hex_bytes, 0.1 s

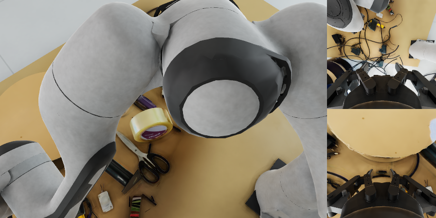R -340 722 155, -5 94 33, 98 -1 17, 53. L -346 438 -116, 0 100 0, 74 0 -67, 85. Camera 750, -1 88 47, 100 1 0

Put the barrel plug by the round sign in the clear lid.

7FC7FE818800800800614800800800800800800000
